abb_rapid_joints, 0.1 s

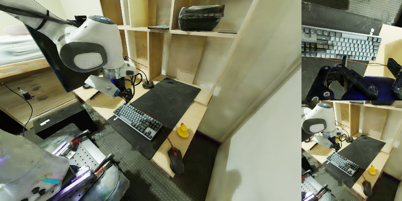R joints 4 -18 -15 -156 10 142 -26, 402 -42 214, 10 18 -98, -11 98 17, 88. Camera 162 -418 552, 62 45 -65, 58 -81 -1
MoveAbsJ [3.9,-18.5,-15.3,-156.1,10.1,141.7,-26.2], vmax, fine, tool0;
g_MoveTo 87.5;

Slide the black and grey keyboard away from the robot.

MoveAbsJ [1.9,-14.2,-13.4,-160.3,6.2,149.4,-21.5], vmax, fine, tool0;
